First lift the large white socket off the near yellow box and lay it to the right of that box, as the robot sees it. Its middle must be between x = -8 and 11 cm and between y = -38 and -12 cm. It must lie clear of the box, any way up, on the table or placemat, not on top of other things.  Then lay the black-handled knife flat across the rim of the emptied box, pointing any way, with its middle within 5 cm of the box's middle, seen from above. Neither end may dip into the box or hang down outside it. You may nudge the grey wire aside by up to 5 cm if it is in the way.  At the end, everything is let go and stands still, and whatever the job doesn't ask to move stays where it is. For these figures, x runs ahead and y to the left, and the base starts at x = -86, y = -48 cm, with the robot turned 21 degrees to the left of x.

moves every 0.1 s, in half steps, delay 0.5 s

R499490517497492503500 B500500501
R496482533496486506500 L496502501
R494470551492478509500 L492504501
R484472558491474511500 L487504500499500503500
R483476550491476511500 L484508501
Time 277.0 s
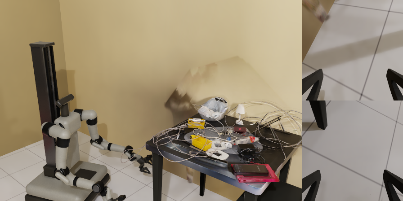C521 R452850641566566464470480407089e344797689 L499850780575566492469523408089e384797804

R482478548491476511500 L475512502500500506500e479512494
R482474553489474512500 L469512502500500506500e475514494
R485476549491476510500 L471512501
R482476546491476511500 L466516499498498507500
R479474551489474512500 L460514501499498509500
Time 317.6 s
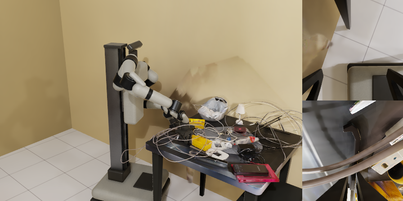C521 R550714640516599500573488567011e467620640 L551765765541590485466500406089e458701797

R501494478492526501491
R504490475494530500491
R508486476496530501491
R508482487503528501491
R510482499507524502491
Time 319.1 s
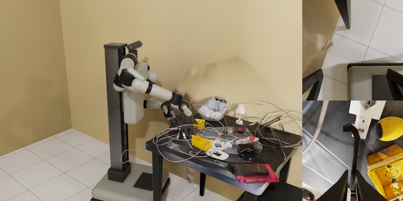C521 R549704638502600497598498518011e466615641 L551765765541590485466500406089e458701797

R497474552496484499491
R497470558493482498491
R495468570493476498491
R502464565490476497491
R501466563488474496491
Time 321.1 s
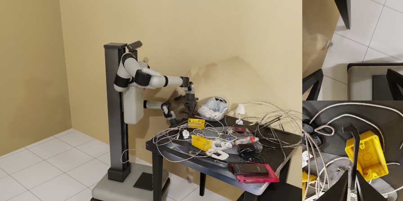C521 R562693697507600497554499584011e486618648 L551765765541590485466500406089e458701797

R500518506
R500516506501496502491
R499514504
R499516503
R496514501
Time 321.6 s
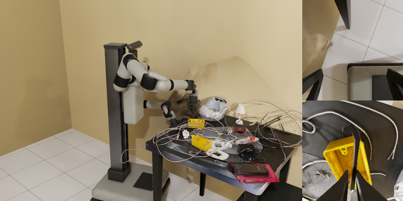C521 R566699702506600498541499591011e494624652 L551765765541590485466500406089e458701797

R494512502
R496508501
R496506501
R496504501
R496502501
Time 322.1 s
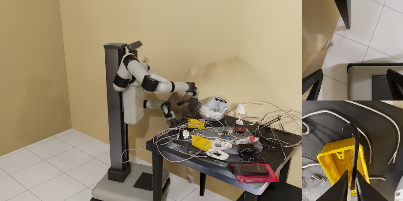C521 R567702703506600498540499592011e496626652 L551765765541590485466500406089e458701797

R496502501
hold
hold
hold
hold
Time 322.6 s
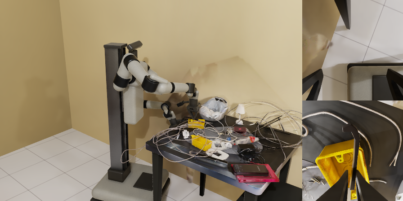C521 R567704703506600498540499592011e496627653 L551765765541590485466500406089e458701797

R500498500498500501523
R500498500500500500523
R500498500500500500519
R499498496
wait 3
R500482500
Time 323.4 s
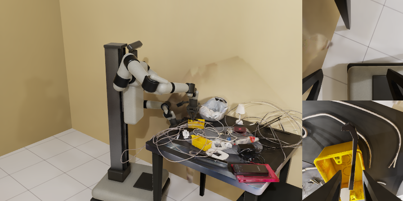C521 R566704703505600498539499592029e496627653 L551765765541590485466500406089e458701797

R499466498
R494444502500500500540
R491432503500500500540
R479422507499500498540
R472418510499500498526
R473430507500502500514
R480442503500502500505
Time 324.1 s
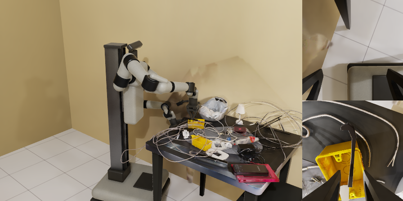C521 R566703704505600498539499592032e496626653 L551765765541590485466500406089e458701797

R489468500
R496486499
R499496498
hold
R497496499
